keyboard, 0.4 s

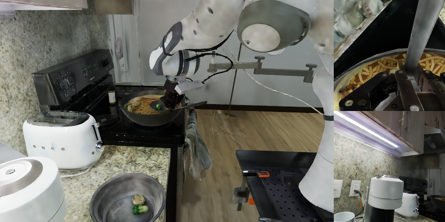R 18 402 894, -12 98 13, -77 -1 -64, 19. Camera 491, 0 41 91, 100 0 0

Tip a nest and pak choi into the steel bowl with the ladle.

> s1 z17
